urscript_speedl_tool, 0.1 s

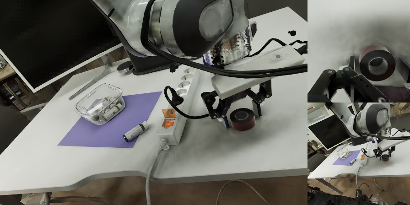R 74 360 386, 0 100 -1, -99 0 -13, 72. Camera 374, -21 52 83, 93 38 0

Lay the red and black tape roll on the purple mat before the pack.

speedl(in_tool([0.003, -0.004, 0.006, 0.02, 0.02, -0.03]), a=5)
rq_move(50)
